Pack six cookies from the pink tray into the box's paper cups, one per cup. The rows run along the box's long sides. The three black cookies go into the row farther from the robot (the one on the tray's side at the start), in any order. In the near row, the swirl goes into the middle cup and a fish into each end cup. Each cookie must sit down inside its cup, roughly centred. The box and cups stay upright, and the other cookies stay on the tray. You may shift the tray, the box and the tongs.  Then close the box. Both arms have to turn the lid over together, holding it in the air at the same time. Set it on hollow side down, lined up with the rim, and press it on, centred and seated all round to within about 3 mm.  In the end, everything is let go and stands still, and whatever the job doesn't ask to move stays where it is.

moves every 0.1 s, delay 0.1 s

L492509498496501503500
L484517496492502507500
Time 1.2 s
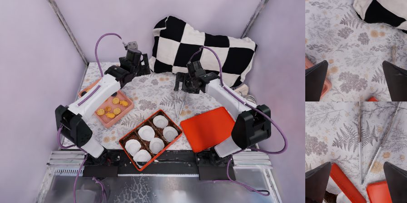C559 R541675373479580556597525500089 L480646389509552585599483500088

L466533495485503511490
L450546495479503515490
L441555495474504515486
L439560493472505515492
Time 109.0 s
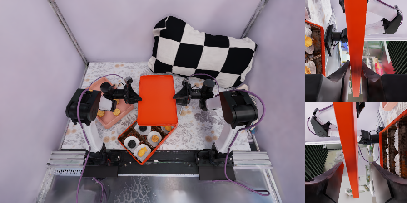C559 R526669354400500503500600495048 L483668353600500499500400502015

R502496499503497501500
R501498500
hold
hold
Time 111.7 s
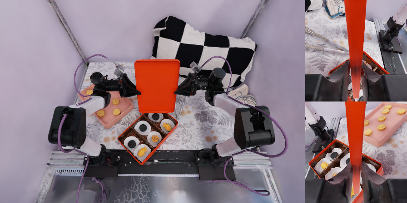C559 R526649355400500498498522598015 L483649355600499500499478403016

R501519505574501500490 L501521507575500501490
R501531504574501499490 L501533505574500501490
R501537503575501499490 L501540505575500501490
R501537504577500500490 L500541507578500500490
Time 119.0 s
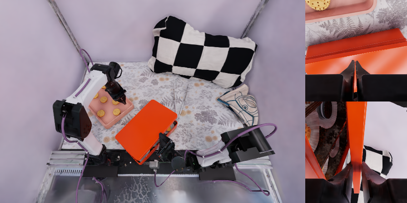C559 R506685307430521568480402510015 L458677352510599504577489563000

R499498498498501507490 L498500498497489508500
R499497498498501506490 L497498499499493506500
R500497499498501505490 L498498500500496504500
R501499500499501503490 L499498500501498504500
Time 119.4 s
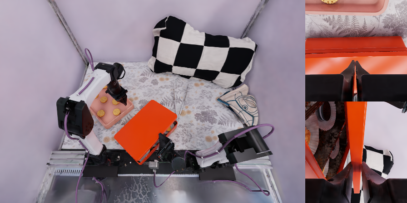C559 R505685307429519568485402511015 L458677351504600500569498572000

L499498501501499503500
L500499501
L500499501
hold
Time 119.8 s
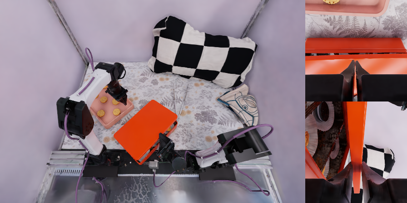C559 R505684307429518569487402512015 L458677352502600501568499573000

hold
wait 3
R500502499500500500490
R500504498
R500506498500501500490
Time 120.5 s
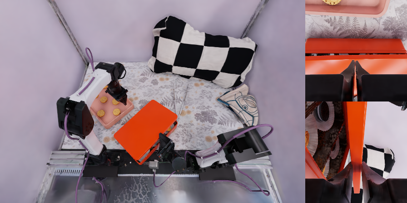C559 R505685307429518569487402512015 L457677352501600501568499573000

R501507498
R501507498500503502490
R503506498500503502490
R504505497500503502490
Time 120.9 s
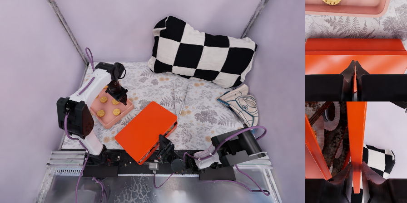C559 R506689305430520569483402511015 L457677352501600501568499573000

R504500497499502503490
R504499497499502503490
R503499498
R502498499
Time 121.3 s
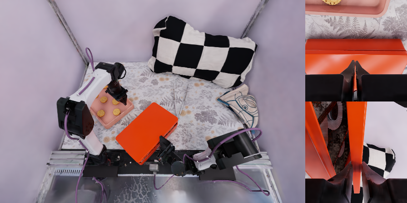C559 R506689304431519569484402511015 L457677352501600501568499573000

hold
hold
hold
R501497500
R502496500
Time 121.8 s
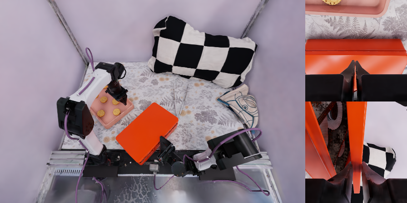C559 R507689304431519570485402512015 L457677352501600501568499573000

R501496500
R501496500
R502496499
R504497497
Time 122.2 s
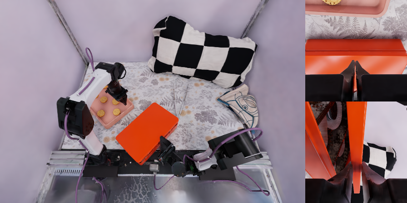C559 R507689304431519570486402512015 L457677352501600501568499573000

R505500496
R505504496
R506506496500500501514
R507507495500500500508
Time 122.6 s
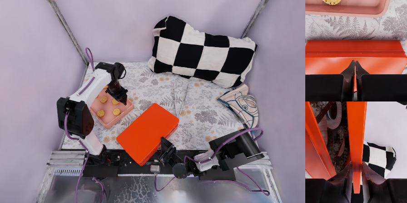C559 R508689303431518570486402512015 L457677352501600501568499573000

R508507494500500500515
R508507494500500500506
R510506493500499499505
R513505491500498499500
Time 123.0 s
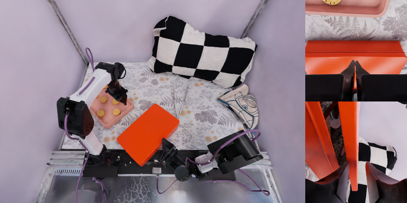C559 R510690300430517569488402512030 L457677352501600501568499573000

R515504489500497499500
R516502489500497499500
R515498493499498497500
R514494496499499495500
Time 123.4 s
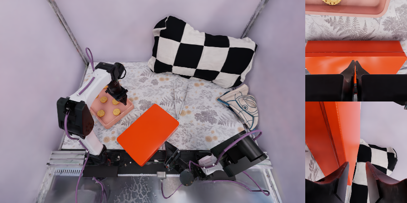C559 R513690296426517566489401513030 L457677352501600501568499573000

R515490498498500493500
R516489499499500490500
R516487499499500486517
R515483500499500484517
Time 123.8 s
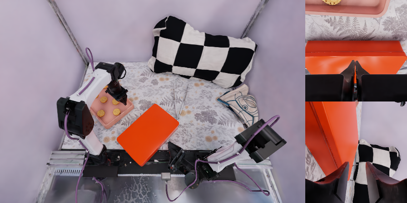C559 R516684294425519563492402519032 L457677352501600501568499573000

R517477504499500481540
R520473507498500479529
R519478507498499478535
R518484507499500479516
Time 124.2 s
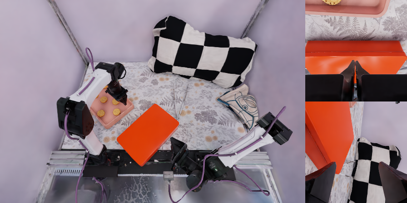C559 R519673294426526562488404525075 L457677352501600501568499573000

R515498506501499481511
R512506506502500484500
R508508505501500489500
R505504503500500492500
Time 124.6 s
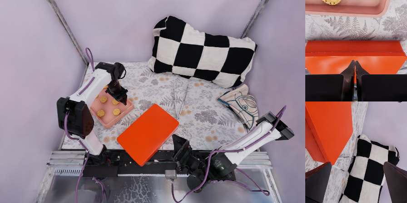C559 R522670295429534562477406525088 L457677352501600501568499573000

R502502502499500494500
R502501502499500495500
R501500502499500496500
hold
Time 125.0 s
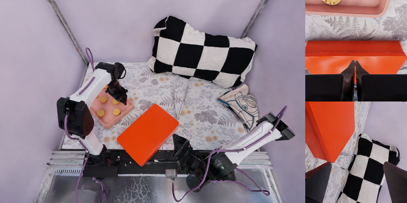C559 R523670295431537562474407526088 L457677352501600501568499573000

hold
hold
hold
hold
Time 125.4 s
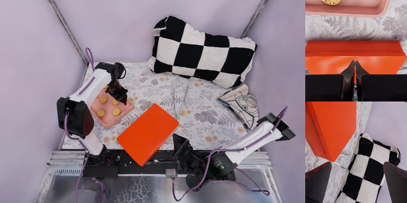C559 R523671295432539562471408526088 L457677352501600501568499573000

hold
R501499499 L506501495500501500500
R502499498 L513502490500502500500
R505499497500499501500 L526505476500507500500
R508500496 L536507464500509500500
R511499495 L542507456501510500500
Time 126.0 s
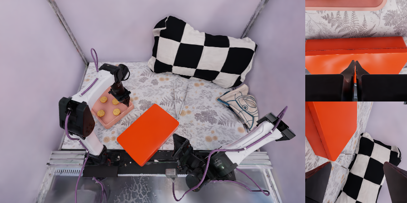C559 R524671295432540562471408527088 L463679348500600499573500568000

R513498495501499501500 L545502455503510499500
R513496497 L544501457503509498500
R514495498502500503500 L543503458503509498500
R513494500502501503500 L543505457502508498500
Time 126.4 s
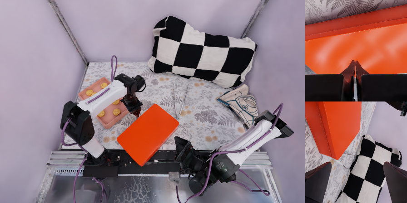C559 R526672293431542559468409527088 L478682333500600499584501554000

R513494500502501504500 L543505457501509498500
R512494501502501504500 L544504457501509498500
R512494501503501504500 L543505457501509499500
R510494501503501503500 L545508458500509499500
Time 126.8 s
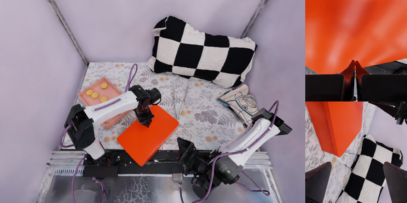C559 R529672291430542558468409527088 L492683318501600500592499539000

R509493502503501503500 L547508460500509499500
R506493503503501503500 L544510470501507498500
R504494504504501503500 L538512478502505496500
R502494504504501503500 L523516490501501497500
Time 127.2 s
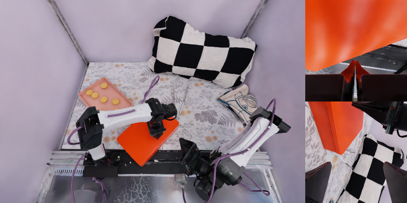C559 R531672291430543558468409528088 L505688304499600499597501524000

R501494503504501503500 L513519498501498498500
R501494503504500503500 L505517502500496499500
R501494502504500503500 L498516502500496500500
R501496501503500502500 L496514502500497501500
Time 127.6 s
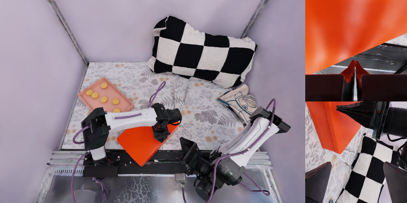C559 R531671291430541559470409527088 L509692302502600500598498522000

R501498501 L496512502500497501500
L496510502500497501500
L495509502499497502500
L495507502499497502500
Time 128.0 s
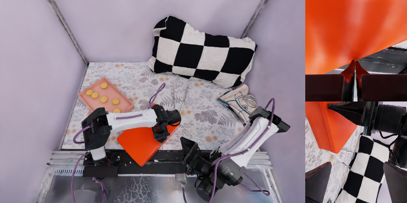C559 R531670292429538560472407525088 L509695302502600500598498522000

L495506502499497502500
L495504501499497501500
L495504500499497501500
L495504500499497502500
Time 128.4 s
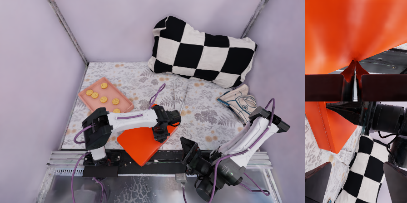C559 R531670292429538560472407525088 L509696302502600500598498522000

L495503500500497502500
L495503500500497502500
L495503500
L493498499499496503500
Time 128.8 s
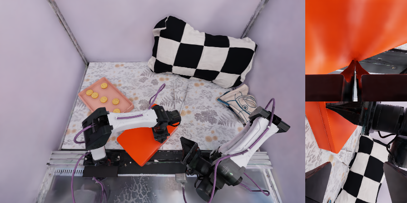C559 R531670292429538560471407525088 L509696302502600500597498523000

L490492498499495504500
L487479501499493504514
L485465504499491503506
L477462518500489501513
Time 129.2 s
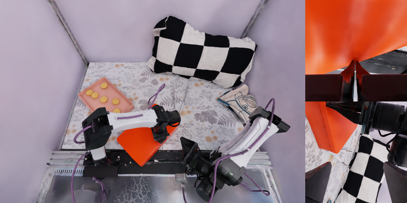C559 R531670292429538560471407525088 L507695302499600499596502526004

L472460531502488497505
L463466539502487497519
L456474540501489498513
L452482537500491501521
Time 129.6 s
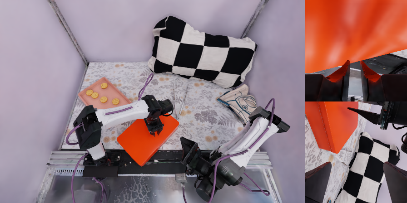C559 R531670292429538560471407525088 L500687312501600500591499541019

L450486534499492502513
L452485533499493501521
L452484533500493500513
L452483533500493500521
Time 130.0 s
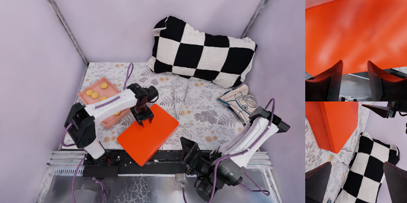C559 R531670292429538560471407525088 L487685326500600499584500554043

L453483532500493500513
L454483532500493500521
L457481534501493500513
L460479538502493499521
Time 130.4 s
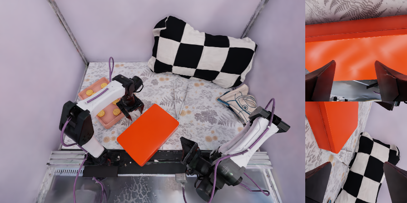C559 R531670292429538560471407525088 L472683337500600498576502565067

L461481539502493500513
L468486532501495500514
L474489524500496500506
L486490512
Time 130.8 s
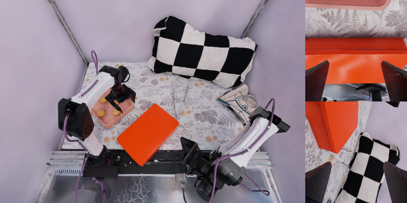C559 R531670292429538560471407525088 L460680350501600500568500574087

L493490506
L498491502
L499491501
L499492502
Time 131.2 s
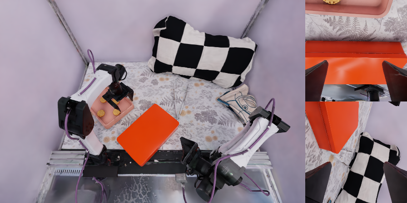C559 R531670292429538560471408525088 L458679351501600499567500574088

L499492502
L499493502
L499496500
L498499499
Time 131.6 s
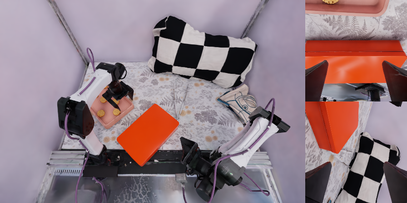C559 R531670292429538560471408525088 L458677352501600500568499573088

hold
hold
hold
hold
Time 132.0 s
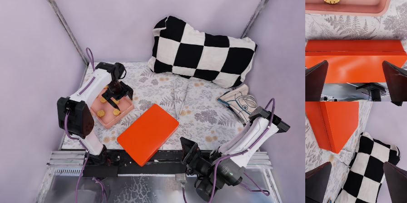C559 R531670292430538560471408525088 L458677351501600500568499573088

hold
hold
hold
hold
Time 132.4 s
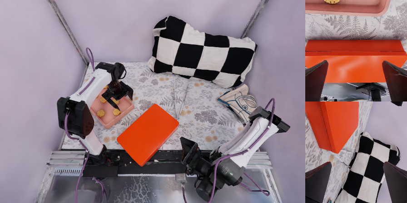C559 R531670292430538560471408525088 L458677351501600500568499573088

hold
hold
hold
hold
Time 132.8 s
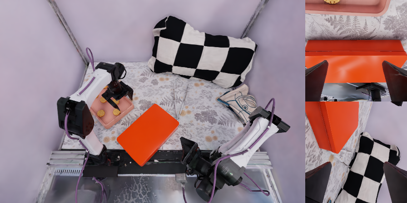C559 R531670292430538560471408525088 L458677351501600500568499573088

hold
hold
hold
hold
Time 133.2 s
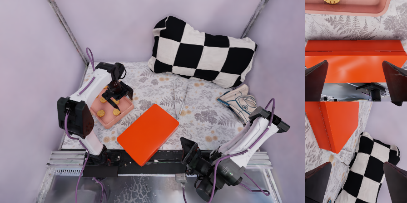C559 R531670292430538560471408525088 L458677351501600500568499573088

done
